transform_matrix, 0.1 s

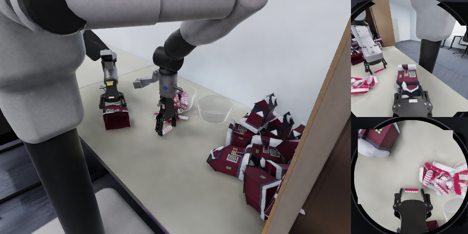R 334 -79 16, 0 0 -100, 99 10 0, 65. L 247 137 32, -48 -80 -37, -86 52 0, 60. Camera -115 -579 522, 58 59 -56, 72 -69 2
right matrix: -0.103 0.995 -0.002 0.334 0.995 0.103 -0.003 -0.079 -0.003 -0.002 -1.000 0.016; gripper: 0.065
left matrix: -0.188 -0.857 -0.480 0.247 -0.313 0.515 -0.798 0.137 0.931 0.000 -0.366 0.032; gripper: 0.060

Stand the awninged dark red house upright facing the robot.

right matrix: -0.105 0.994 -0.002 0.334 0.994 0.105 -0.003 -0.079 -0.003 -0.002 -1.000 0.016; gripper: 0.063
left gripper: 0.047
